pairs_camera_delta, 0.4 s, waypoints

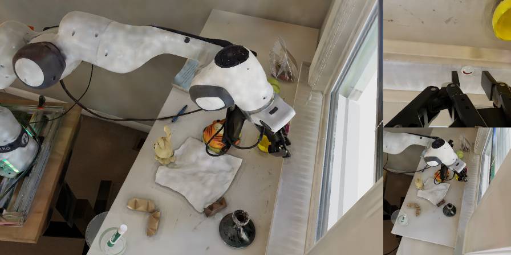R 254 56 859, 51 59 63, 19 -79 58, 35. Camera 822, 0 -60 -80

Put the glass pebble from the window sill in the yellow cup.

position x=+9 y=+8 z=+8 rotation rx=+0.0 ry=+0.6 rz=+0.1 grip=-1
